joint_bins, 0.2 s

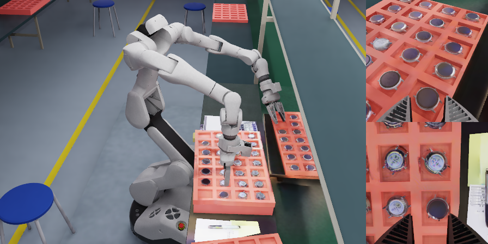R joints 41 -29 -144 -59 99 -62 30, 432 -334 165, 0 0 -100, 45 -89 0, 44. L joints 54 63 20 -99 -48 45 -24, 487 283 138, 59 -40 -70, -56 -83 1, 43. Base. Head 0 55. Camera 868 -1489 1309, -41 72 -56, 87 49 0

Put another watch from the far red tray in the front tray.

128 128 128 128 128 128 128 94 129 127 126 127 127 128 134 90 128 128 128 128 128
